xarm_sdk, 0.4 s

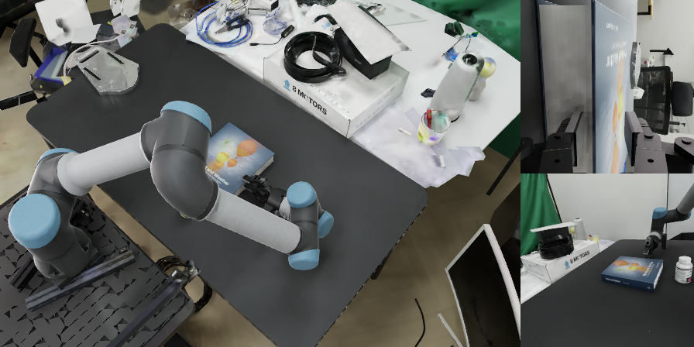R 528 -207 55, -2 97 -23, -1 23 97, 30. Camera -21 -758 1310, 40 37 -84, 67 -74 -1
arm.set_servo_cartesian([528.4, -206.9, 54.6, 103.3, 0.2, -178.5])
arm.set_gripper_position(299)

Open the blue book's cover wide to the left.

arm.set_servo_cartesian([528.8, -199.3, 77.6, 103.3, 0.2, -178.3])
arm.set_gripper_position(298)
